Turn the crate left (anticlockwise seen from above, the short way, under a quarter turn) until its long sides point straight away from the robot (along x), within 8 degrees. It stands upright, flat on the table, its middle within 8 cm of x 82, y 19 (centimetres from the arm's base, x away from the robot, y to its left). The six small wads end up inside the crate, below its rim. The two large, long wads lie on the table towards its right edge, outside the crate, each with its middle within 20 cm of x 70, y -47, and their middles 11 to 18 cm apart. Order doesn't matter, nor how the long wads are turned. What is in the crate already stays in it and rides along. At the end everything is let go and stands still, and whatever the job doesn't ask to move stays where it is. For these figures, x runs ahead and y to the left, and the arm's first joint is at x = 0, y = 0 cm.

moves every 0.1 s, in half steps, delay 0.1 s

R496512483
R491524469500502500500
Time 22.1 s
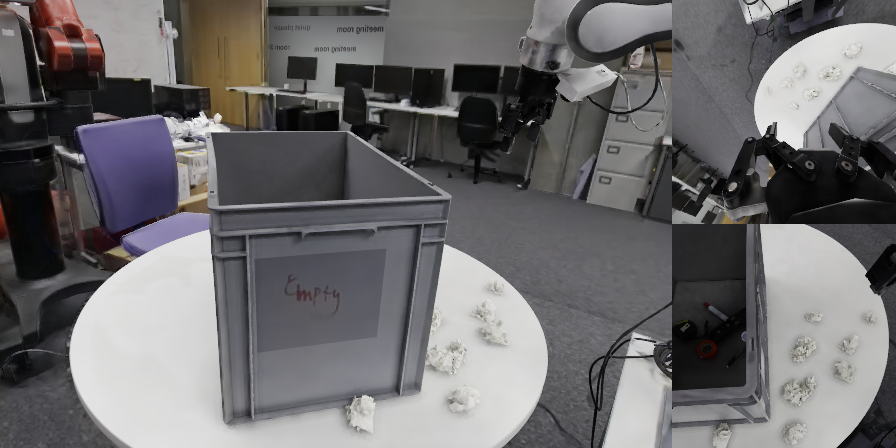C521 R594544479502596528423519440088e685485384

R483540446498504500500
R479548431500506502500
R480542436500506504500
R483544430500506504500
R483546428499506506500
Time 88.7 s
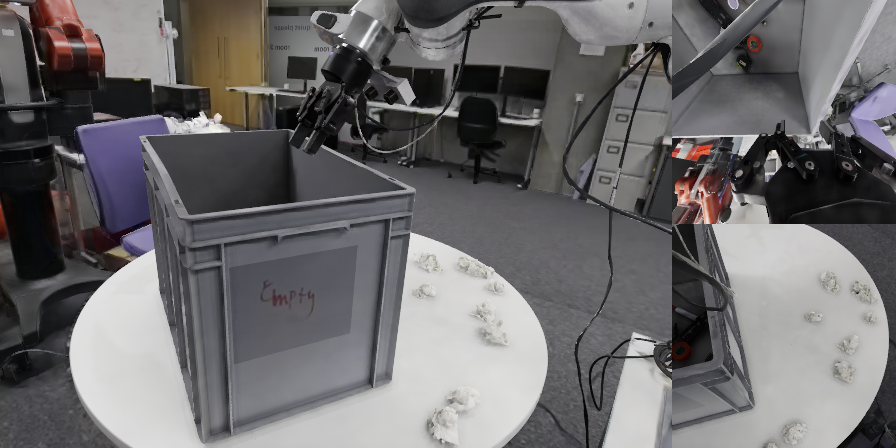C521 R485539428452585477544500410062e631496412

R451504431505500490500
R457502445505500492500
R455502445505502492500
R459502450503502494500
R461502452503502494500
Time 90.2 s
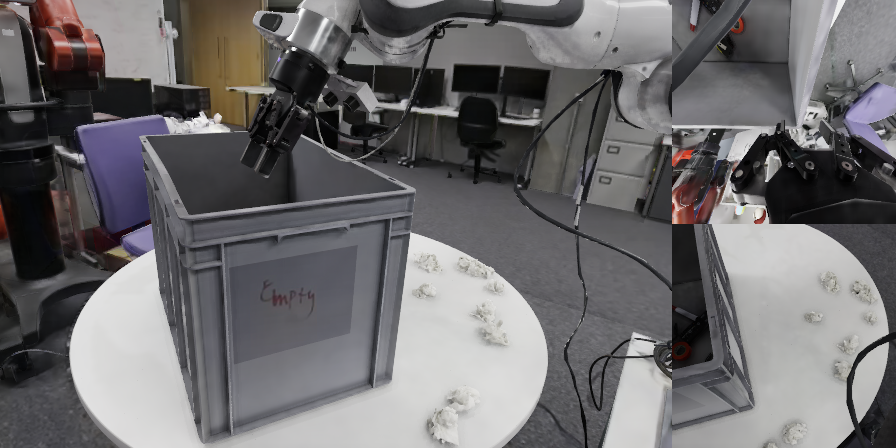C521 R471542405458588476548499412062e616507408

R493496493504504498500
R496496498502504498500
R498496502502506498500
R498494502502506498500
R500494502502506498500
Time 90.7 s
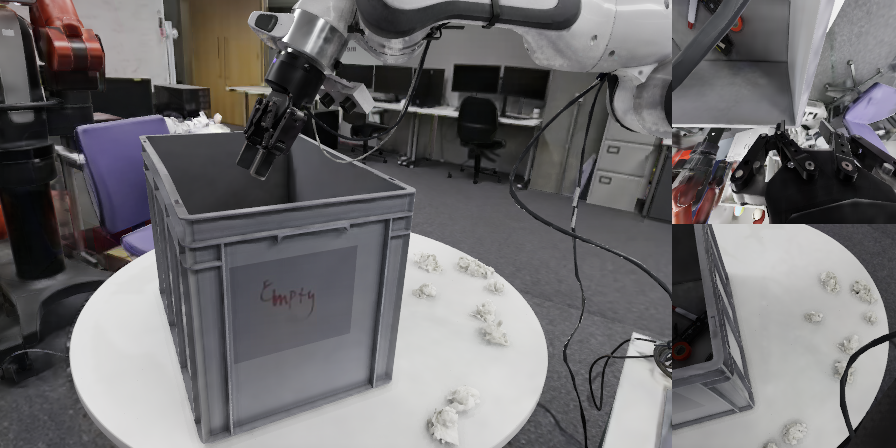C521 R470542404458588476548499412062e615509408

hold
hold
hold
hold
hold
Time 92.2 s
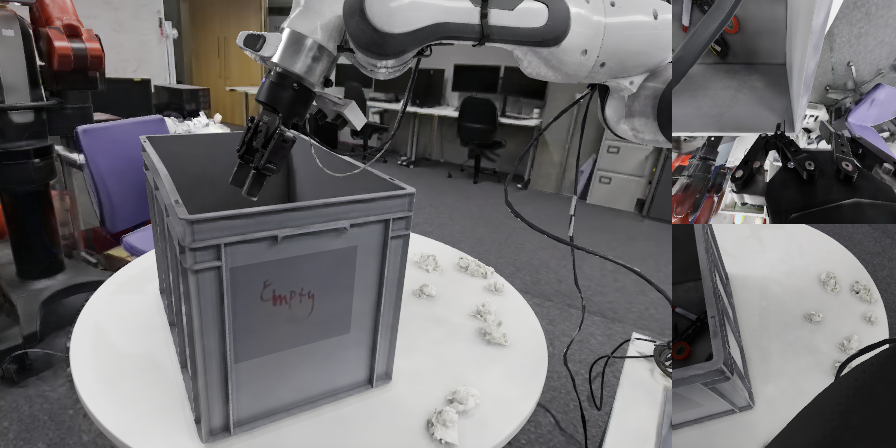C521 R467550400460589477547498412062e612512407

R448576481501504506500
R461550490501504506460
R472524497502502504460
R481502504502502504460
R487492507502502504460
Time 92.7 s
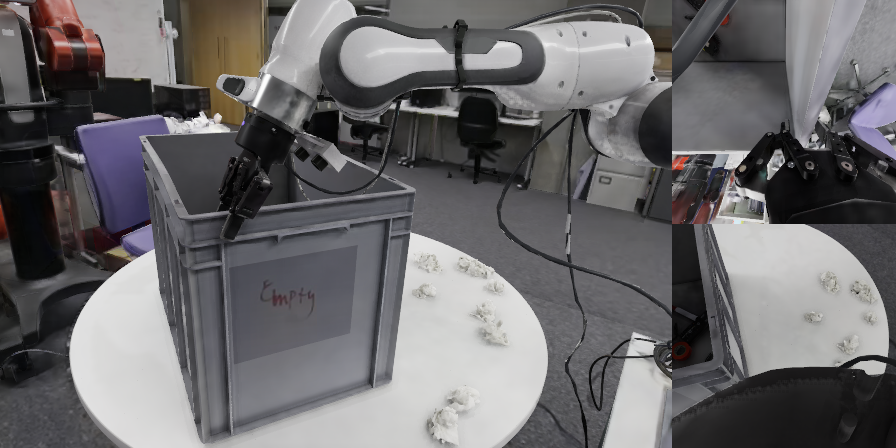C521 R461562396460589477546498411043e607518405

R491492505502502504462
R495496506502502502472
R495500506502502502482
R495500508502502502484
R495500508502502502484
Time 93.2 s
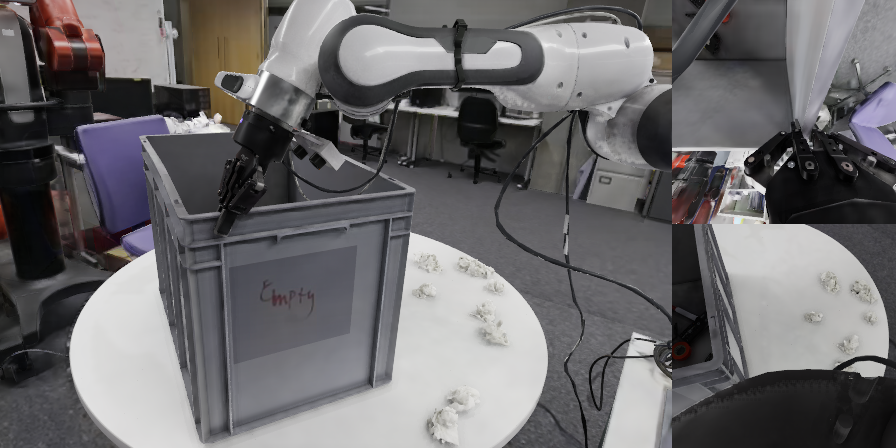C521 R460561396459589478546499411016e606519405

R495500508502502502484
R495500508
R495500508
R495500508
R495500508
R495482508
R495466508
R499454508
R501440508
R509434507500500504490
R515426508
R529428509499496506490
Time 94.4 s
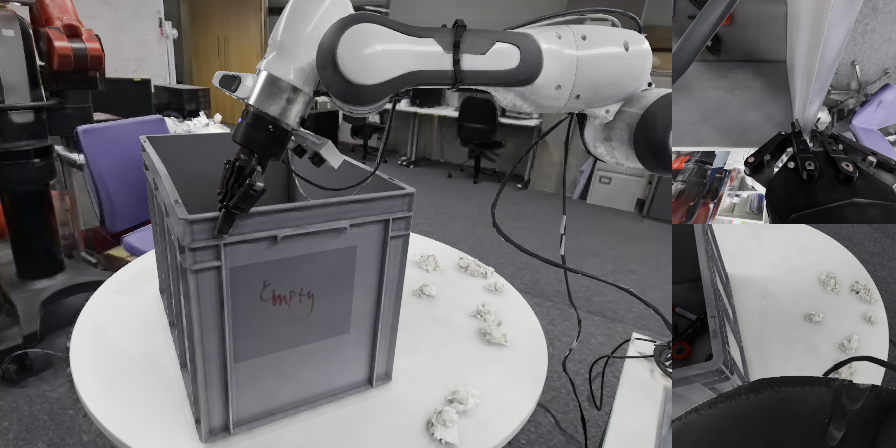C521 R460561396461589478546499411016e606519405

R543430508499494506490
R565430511499490506490
R585432511497486506490
R605434511497484508490
R620436510495482508490
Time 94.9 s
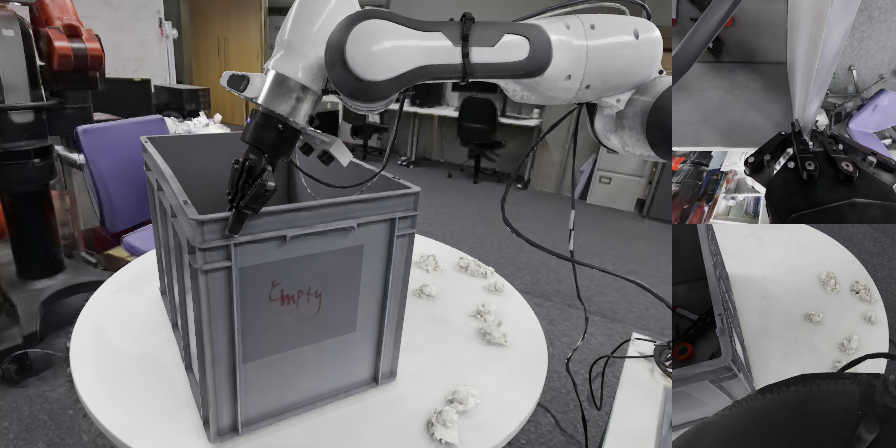C521 R465561397463590478549499413016e610514405

R604436509495484510490
R610438507495484510490
R614440506495484512490
R594440504495488512490
R602442502495486512490
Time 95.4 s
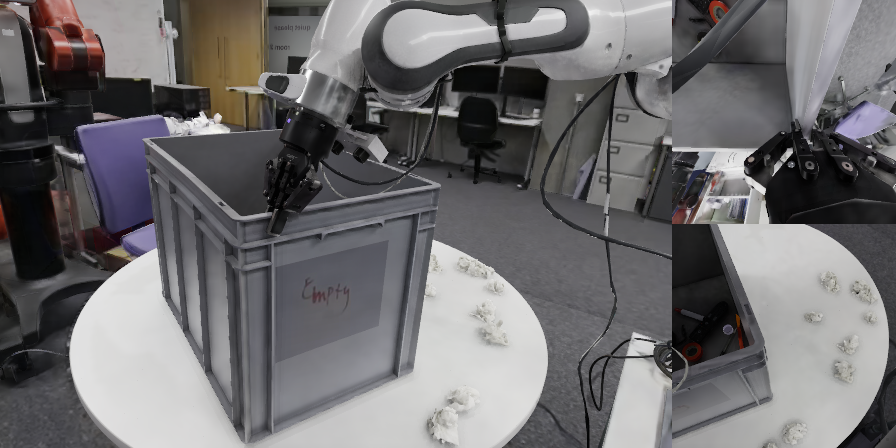C521 R480561398466591475557498418017e622502406

R608444501495486512490
R591444497495488512490
R599446496495488512490
R607448495495486512490
R591448491495488512490
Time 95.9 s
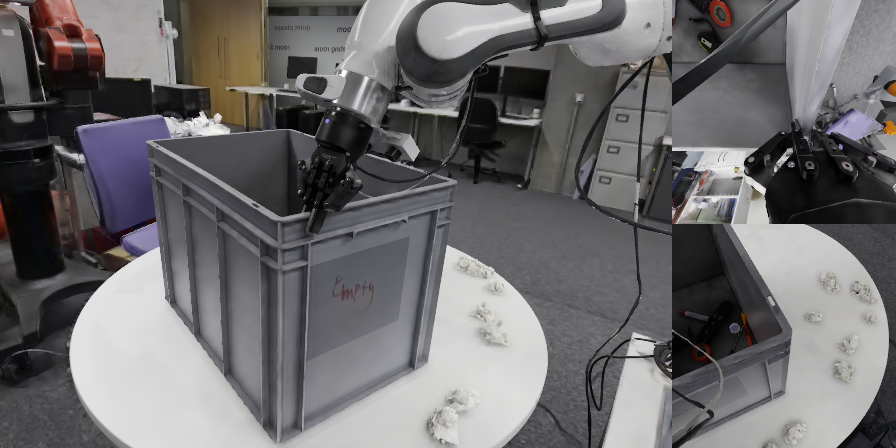C521 R493561400468591472564499423017e633494406

R602450490495486512490
R610452487495486510490
R594452484493488509490
R604454483495486510490
R613456479493484507490
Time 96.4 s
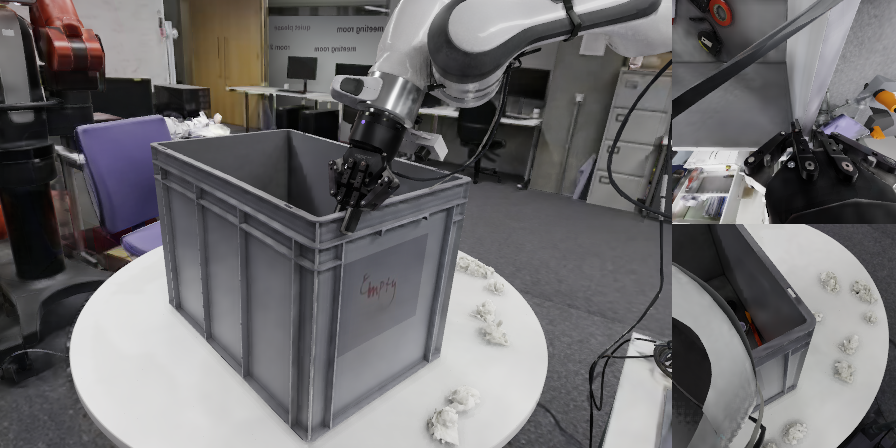C521 R504561402469590470568499427016e642489404

R599456478493486507490
R609458477493484507490
R619458476493482507490
R603460474493486507490
R605460475493486505490
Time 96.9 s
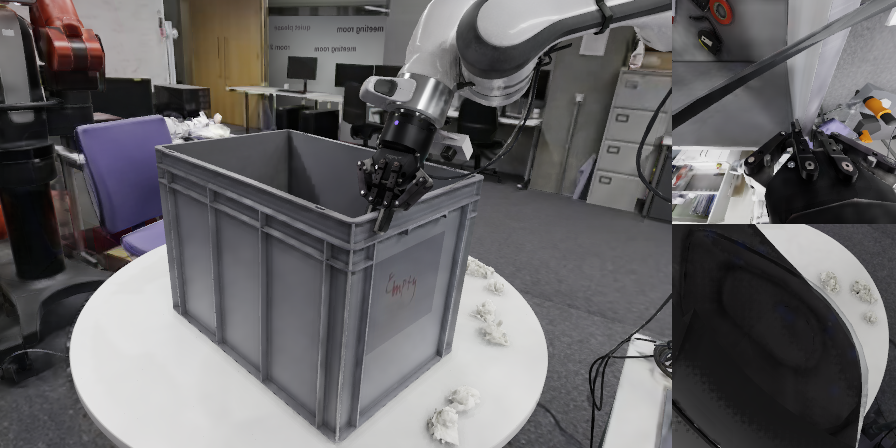C521 R517561403470590467574500433016e653486402

R603462472493486505490
R587462473493488505490
R583464472493488505490
R579464474493490505490
R571464473491490505490
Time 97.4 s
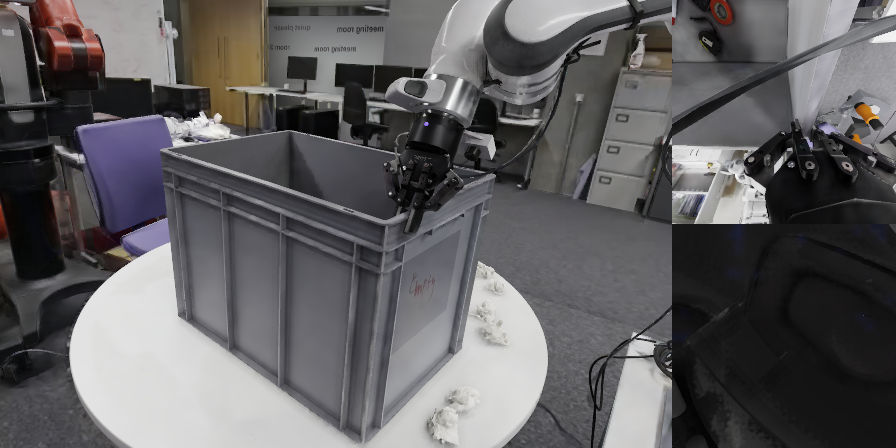C521 R527561403472590466577500437016e661484399

R563464474491492505490
R553472473491494505490
R545480472491494505490
R539484474491496505490
R537486474491496505490
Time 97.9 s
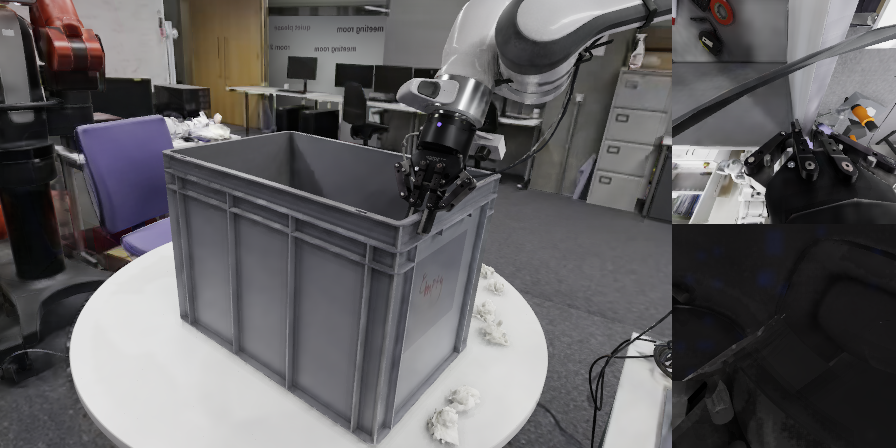C521 R532561403473590466579500438016e664483398

R535492473491496505490
R535498473493496505490
R535504473493496505490
R535506473493496505490
R537506474494496503490
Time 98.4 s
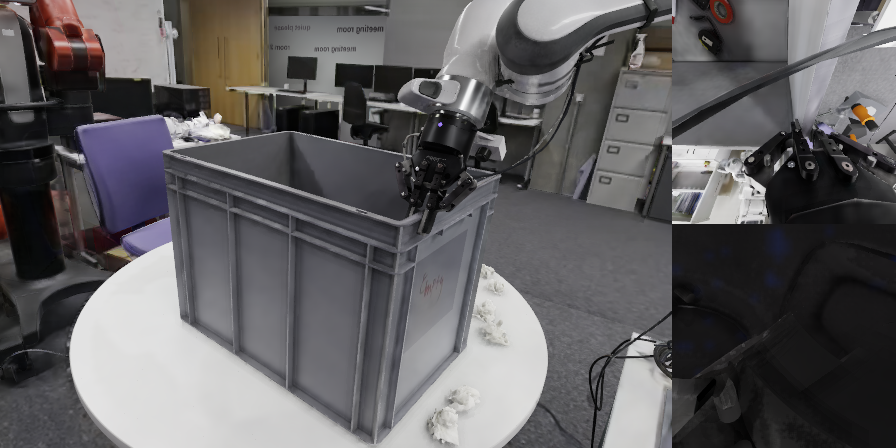C521 R532561403472590465579500438016e665483398

R537506474494494503490
R537506474494494501490
R537506474494494501490
R537506474494494501490
R537506474494494501490
R537506474494494501490
R537506474494494501490
R518504486498498502490
R500502500500500500490
R500502500500500500536
R500502498500500500536
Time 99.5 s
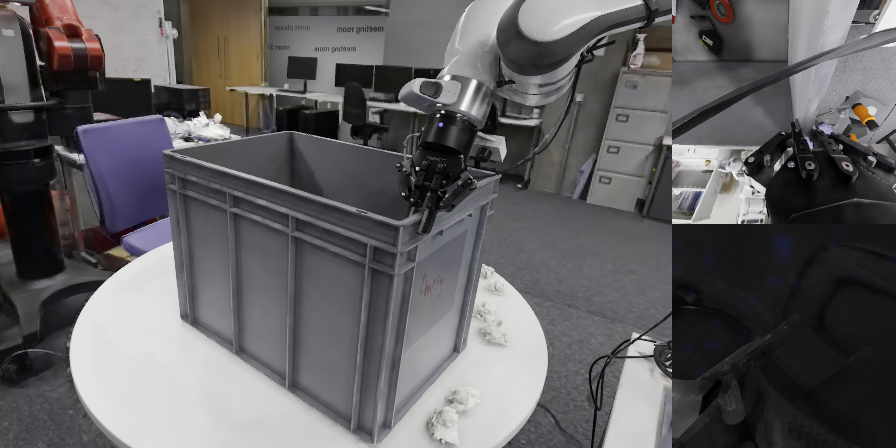C521 R532561403472589465578501438016e665483398

R500502498500500500536
R502506498500500498526
R506510499500500498517
R506512501500500498507
R508510501
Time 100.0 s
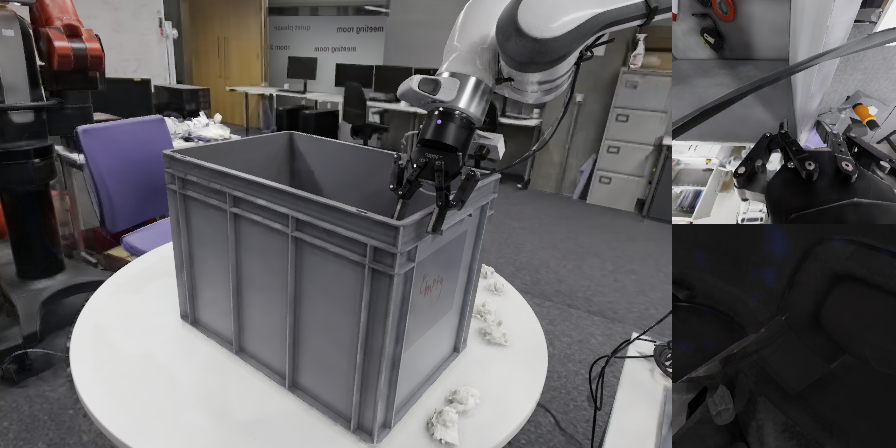C521 R530560403471589465579501438053e664483398

R508508501
R508506499
R508504499
R506502499
R506500499
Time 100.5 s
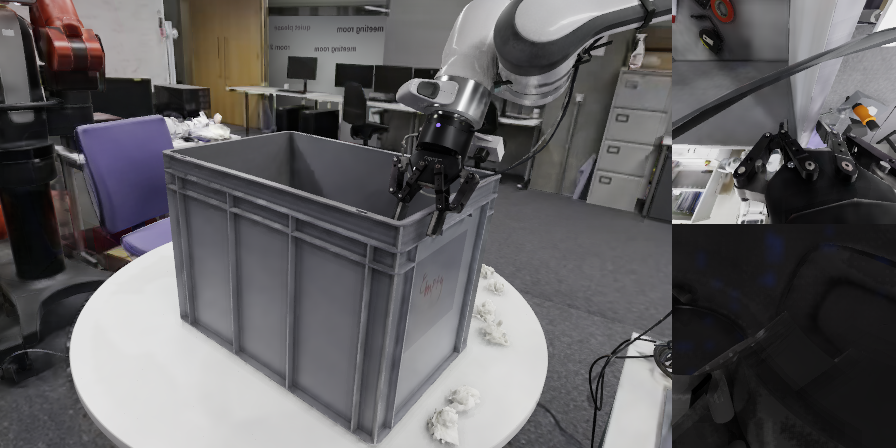C521 R531561403472589465579501438053e664483397

R504498498
R513472509
R520448518
R529418529
R534394538
R533412528502506498500
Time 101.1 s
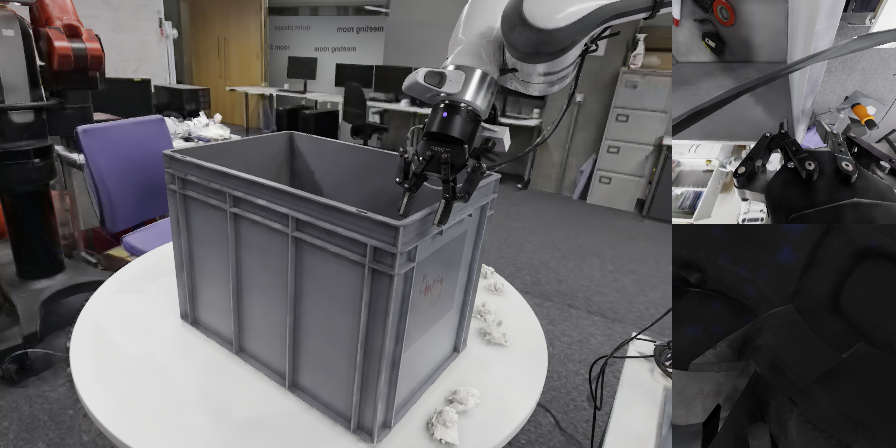C521 R534556405472589465578501438053e667483396

R531438513502514496500
R535466494505526490500
R540480482505534486500
R553490475508542485535
R563492472510548485535
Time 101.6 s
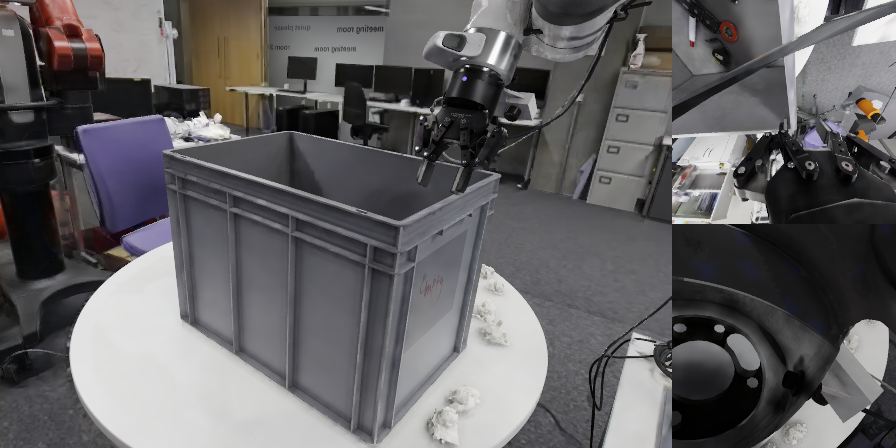C521 R539546406471591470570499429054e674483393

R571498475510552485532
R572502479510556485522
R570516485509558487513
R567526491507558487500
R561544498507558487500
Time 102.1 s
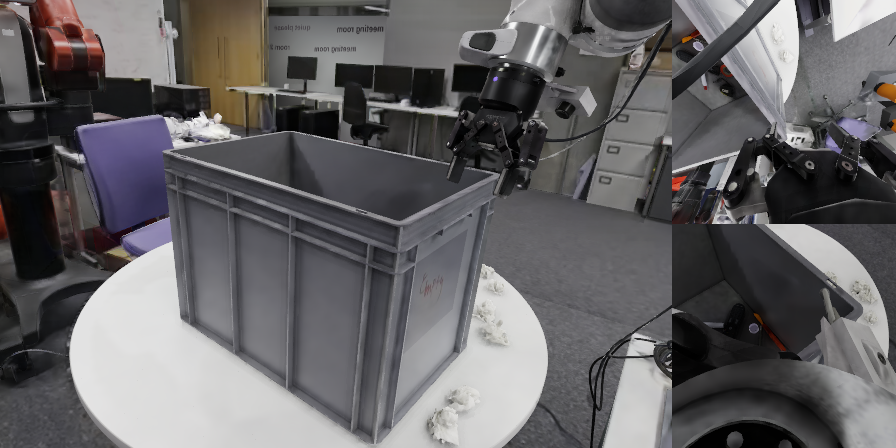C521 R550546400474595483544496410087e684485384

R554554504505558486500
R545570511505558486500
R537580516505558488500
R528588521503556490500
R522590524503554492500
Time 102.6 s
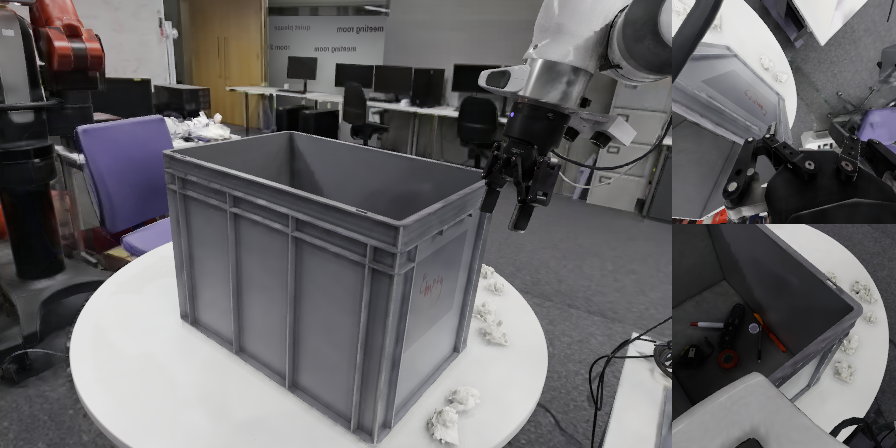C521 R560558399480598492510494401087e690487376

R514570522502542496500
R510568519502540496500
R509570515502540496500
R505566513502536498500
R503574510502538498500
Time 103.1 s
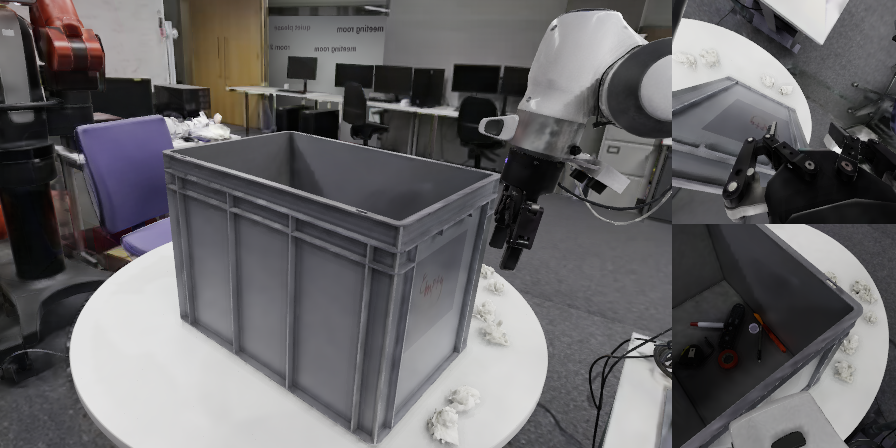C521 R564572402485599498485495401087e688488373

R499580510500540498500
R497576508500538498500
R493580505500536498500
R492574503498534500500
R490568501498532500500
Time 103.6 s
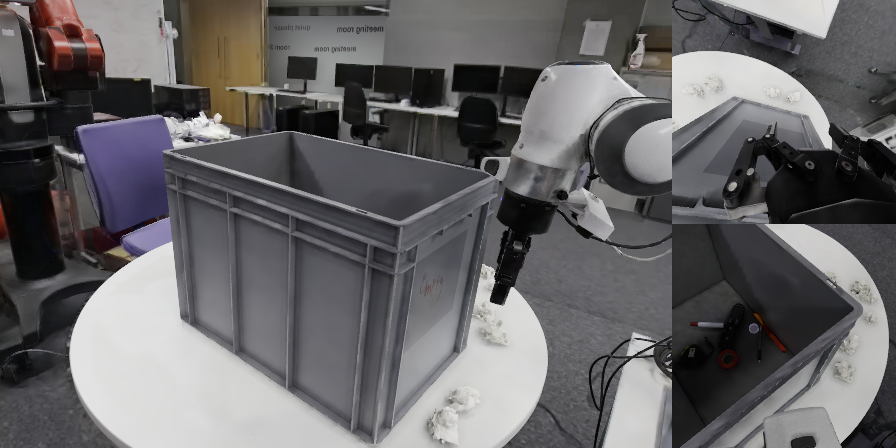C521 R567587405490599503462499407087e684488370

R488556499498528500500
R486546497498524502500
R486536495500518502500
R486530495500516502500
R486524497500512502500
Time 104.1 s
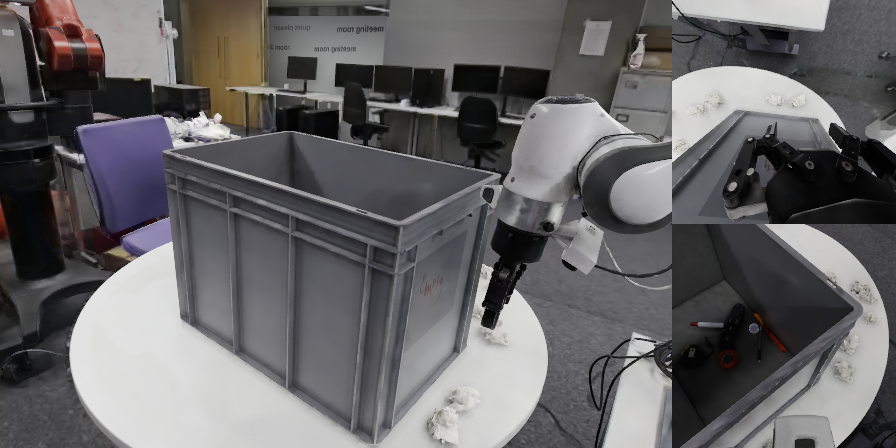C521 R568599405493600506447501416087e678487371

R486520497500510502500
R486518499500510502500
R486518499500510502500
R486518499502510502500
R486514499502506504500
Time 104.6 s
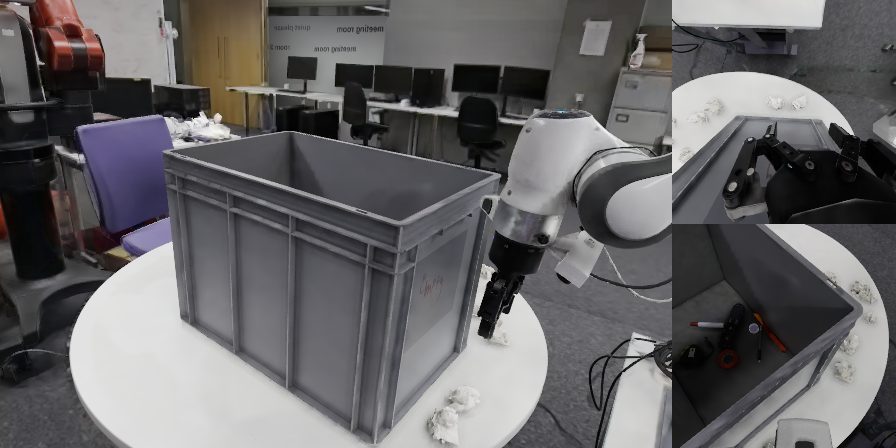C521 R568603405494600506441502419087e676487371

R486508501
R488502501
R488500501
R488498499
R486498499
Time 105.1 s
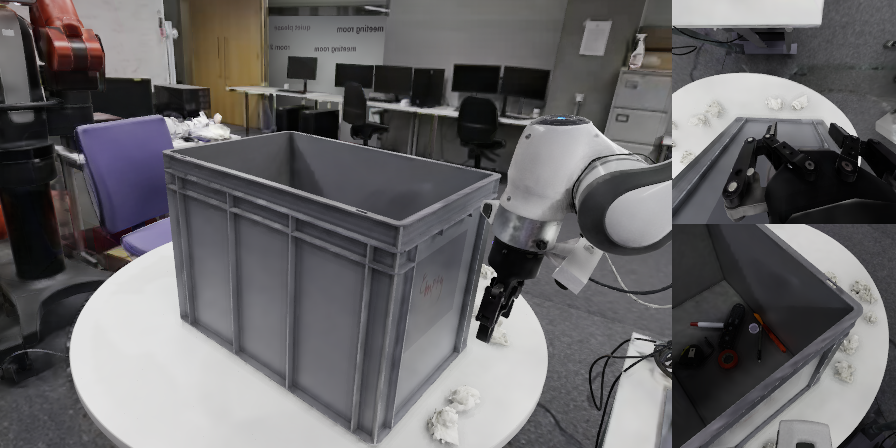C521 R568605405494600507440502420087e675487372

R488498499
R492500497
R494498497
R496498498
R496498498
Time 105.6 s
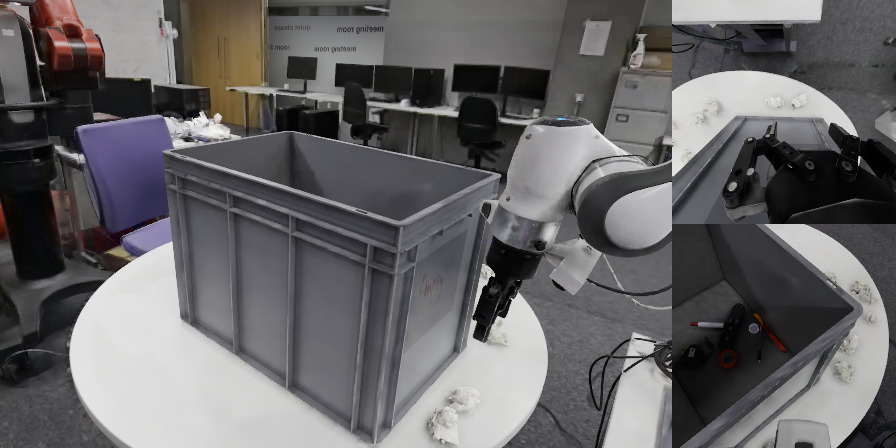C521 R567605405493599507439501421087e674487372

R496496496
R498498498
R498498498
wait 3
Re500498504
R498500500498504500500e497496512
R492500499498508500500e493492525
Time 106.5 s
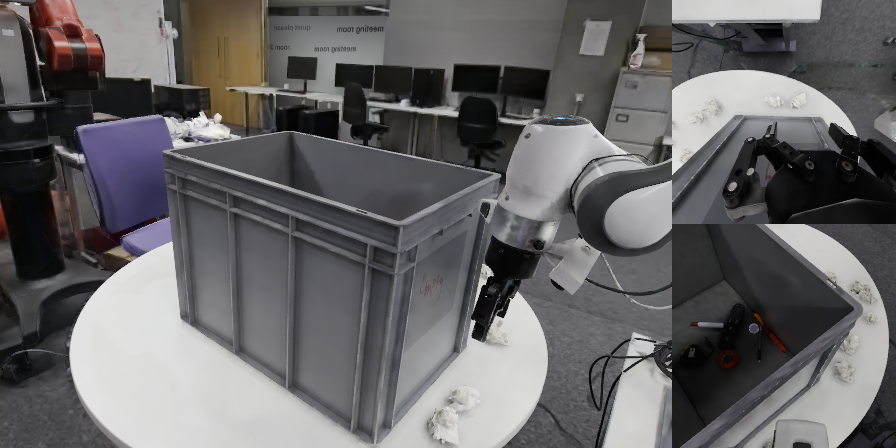C521 R566605405492599507439501420087e674487373

R484500498498512502500e490488543
R476506500498514504500e482484558
R470514499497518506500e472482574
R466526497495522506500e459484582
R462540496495524506500e447488587
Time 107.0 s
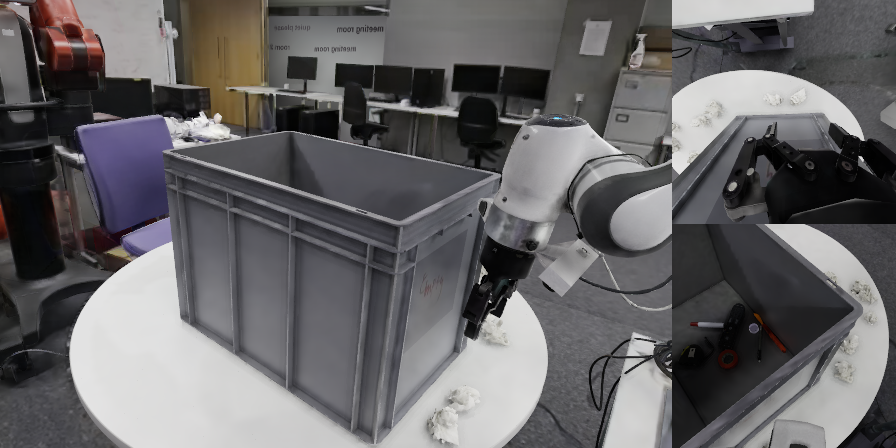C521 R563605406491599509433501426087e672485380

R460552494493526505500e435492588
R461566492496526504500e423498585
R465580490496526504500e412506577
R469590487498526502500e405512569
R475598485498524502500e400520556
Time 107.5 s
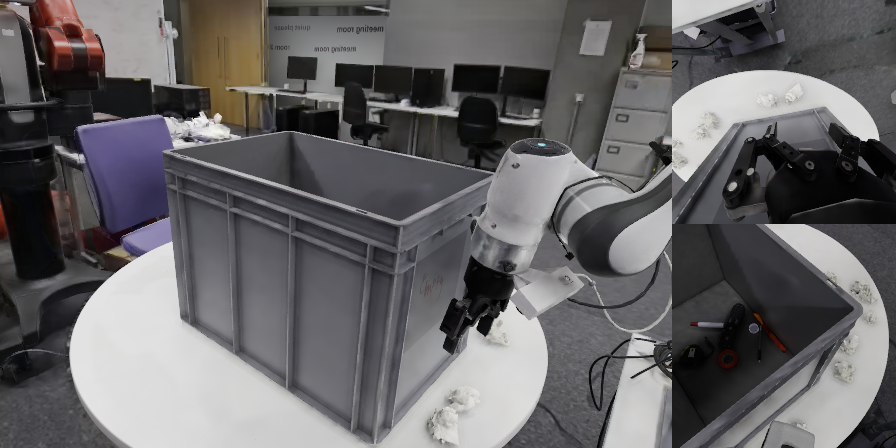C521 R558614405489599511422499438087e661484393

R479602486500522500500e399526542
R485604486502520500500e400530530
R491600489502520500500e406532516
R495594489504516500500e413534505
R499584492504514500500e426532498
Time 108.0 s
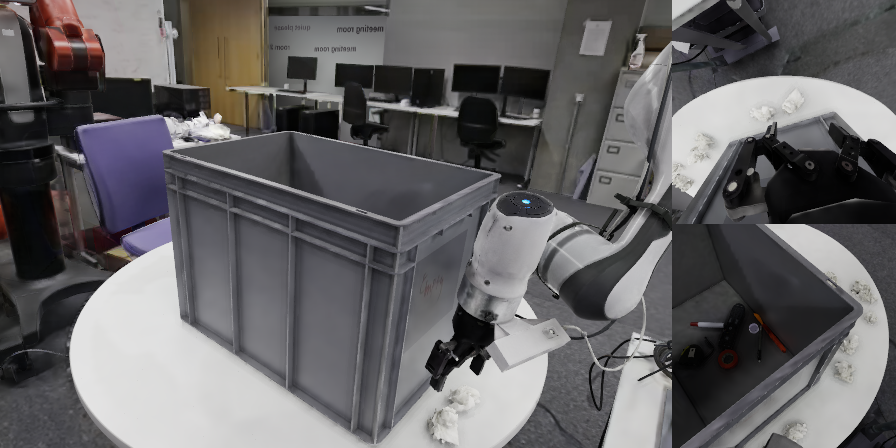C521 R556630403491599513415499448087e646487401

R500570496504510500500e438528494
R500554498504508502500e453522491
R498534500502506502500e469516493
R496516500e484508494
R494504499
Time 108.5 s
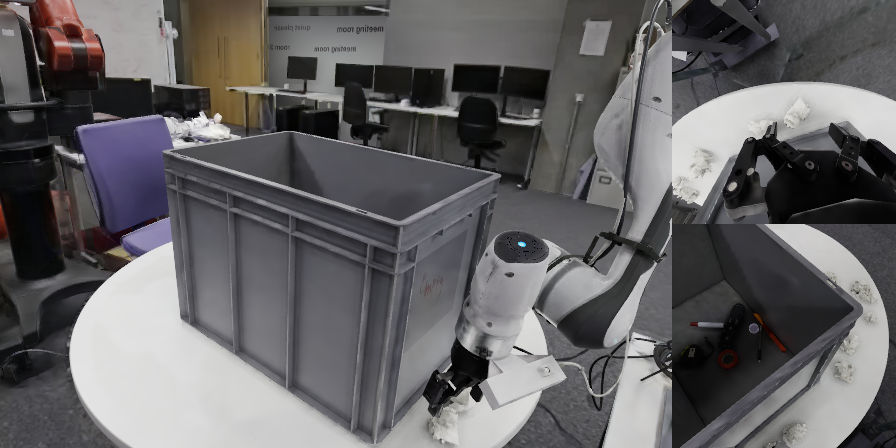C521 R557644402492598517411501454087e635492400

R494498501
R496498500
hold
hold
hold
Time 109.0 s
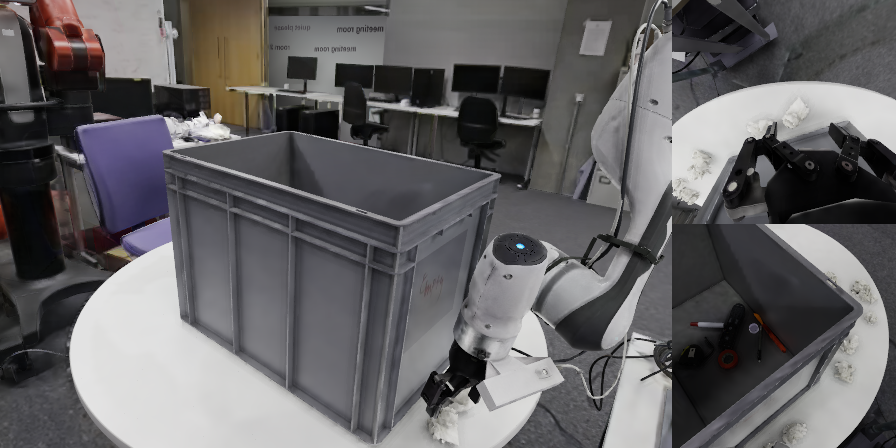C521 R557644402492598517411500455087e634493400

hold
hold
hold
R506504503504512502500
R508506505508524503500
R510508503512532505500
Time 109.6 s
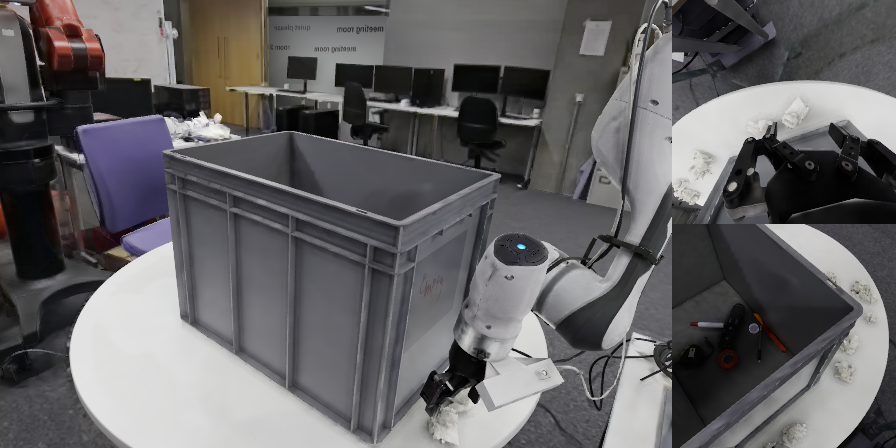C521 R556644403491598517410500456087e634493399

R510510503514536505500
R507518507512526503500
R503526512510516501500
R496538518506508499500
R492544521504504498500
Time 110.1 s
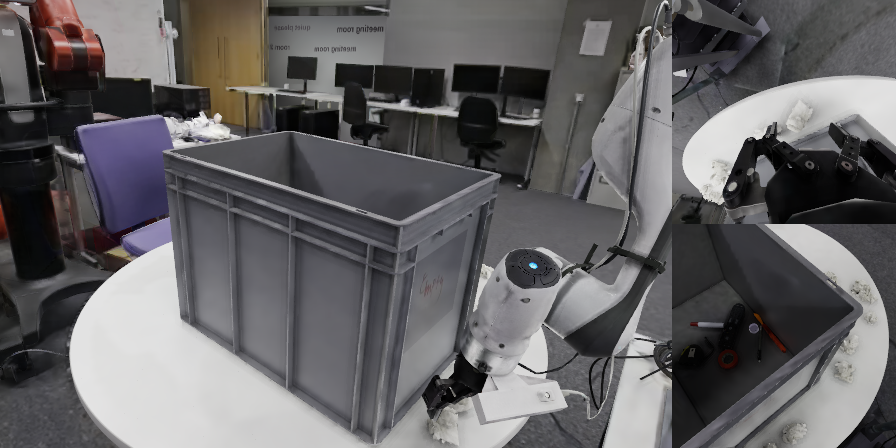C521 R558647403491597524404498472087e632494397

R488546519
R487536511
R487532507
R487526505
R487522505
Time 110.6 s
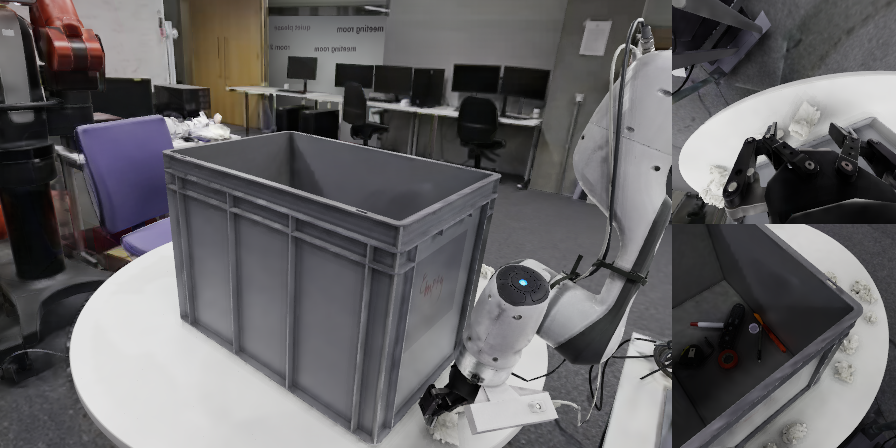C521 R558654406492596525404499473087e626498396

R489522505
R489520505
R489522505
R489520505
R490514503500500500460
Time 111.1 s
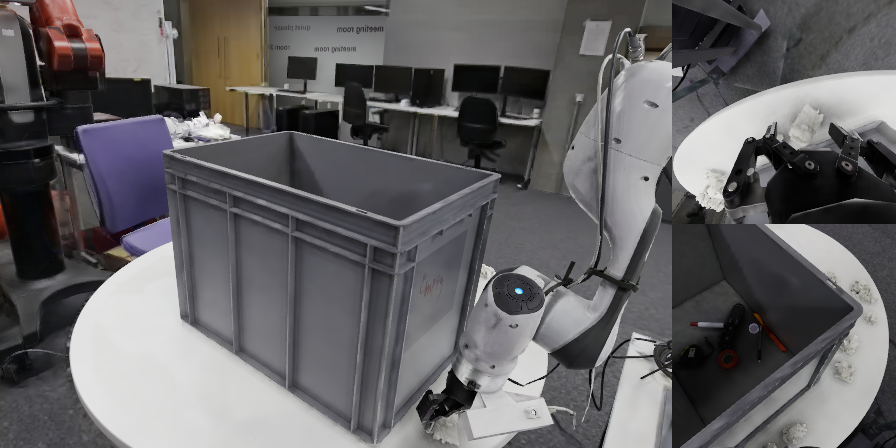C521 R558658406492596526404499473087e623500396

R490508501500500500460
R490504499500500500460
R492500499500500502460
R494500499500500502460
R494500499500500500460
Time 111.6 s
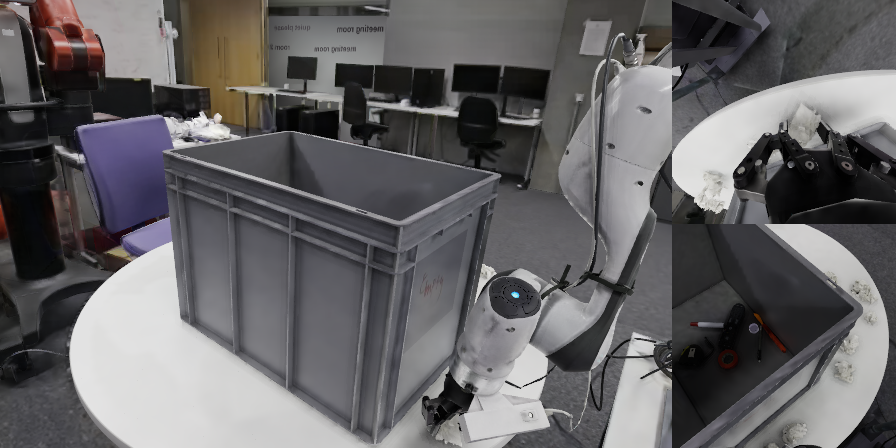C521 R557659407492596526404499473049e621502395

R498502500502500500460
R498502500500500500460
R500502500500500500460
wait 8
R504472496
R511446493
R517402490
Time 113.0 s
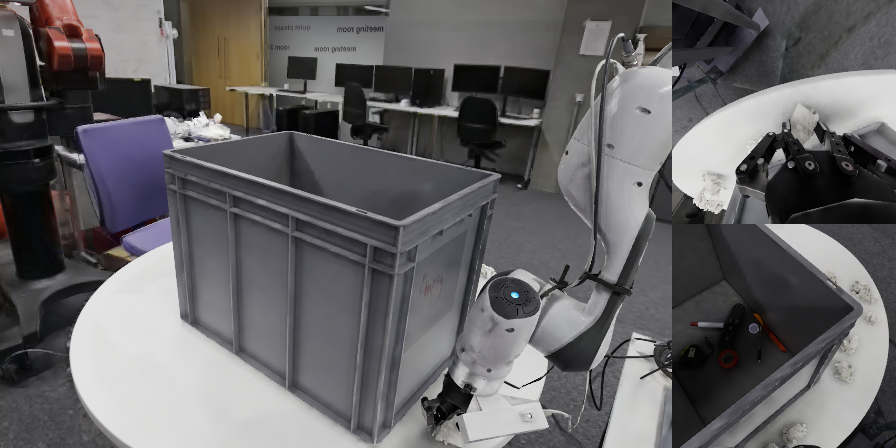C521 R556659407491596526404499473045e622501395

R529364487
R541332488
R545362495
R551356497
R555354498498498496490
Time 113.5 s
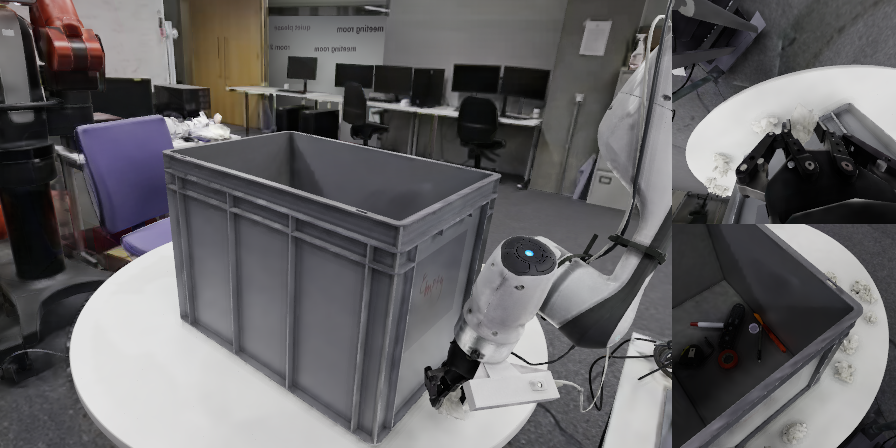C521 R555642404490596526403497474045e635492397

R555340498496498496490
R553324495494498497490
R551368497494496497490
R551368495494496497490
R551368495492496495490
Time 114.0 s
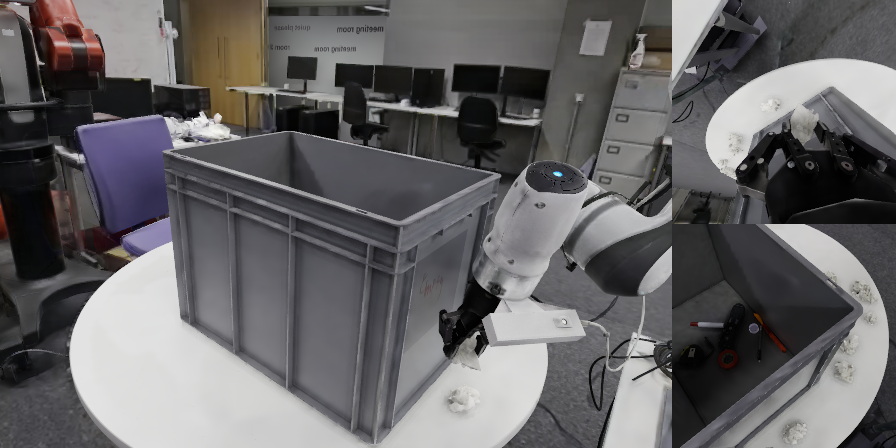C521 R558614404488596526403495475045e661484398

R547352493491496493490
R539334492488496495490
R533326493486496495490
R528326497484496494490
R524330498483496492490
